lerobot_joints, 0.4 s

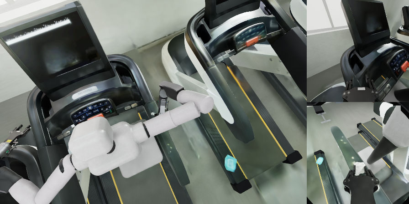R joints 8 114 -51 -126 17 -53 67, 36 -303 908, -60 37 -71, 52 85 0, 31. L joints 48 60 -65 -91 -38 30 -71, 357 523 1029, 70 -42 -58, -50 -86 3, 48. Camera -75 -204 2041, 23 -10 -97, -41 -91 0
{"right_j1.pos": 8.4, "right_j2.pos": 114.2, "right_j3.pos": -51.2, "right_j4.pos": -125.6, "right_j5.pos": 17.5, "right_j6.pos": -53.0, "right_j7.pos": 67.5, "right_grip.pos": 44, "left_j1.pos": 47.9, "left_j2.pos": 60.1, "left_j3.pos": -64.6, "left_j4.pos": -90.7, "left_j5.pos": -37.6, "left_j6.pos": 29.6, "left_j7.pos": -70.6, "left_grip.pos": 69}

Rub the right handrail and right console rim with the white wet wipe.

{"right_j1.pos": 1.5, "right_j2.pos": 110.3, "right_j3.pos": -39.0, "right_j4.pos": -120.4, "right_j5.pos": 25.1, "right_j6.pos": -51.0, "right_j7.pos": 74.5, "right_grip.pos": 0, "left_j1.pos": 50.8, "left_j2.pos": 60.7, "left_j3.pos": -65.7, "left_j4.pos": -90.8, "left_j5.pos": -40.1, "left_j6.pos": 28.6, "left_j7.pos": -69.1, "left_grip.pos": 68}
